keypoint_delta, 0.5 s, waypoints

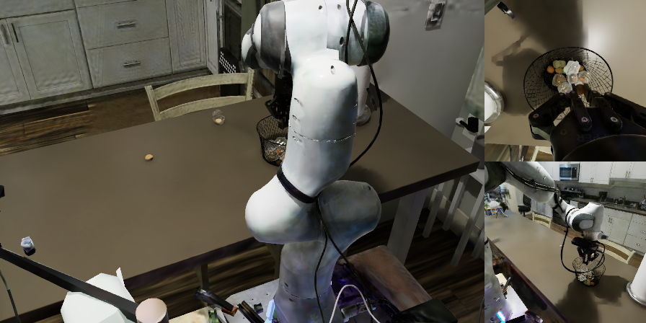R 127 747 1163, 0 100 -3, -85 -2 -53, 20. Camera 877, 0 61 79, 100 0 0

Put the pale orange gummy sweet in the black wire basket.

R513557513482500494517501515
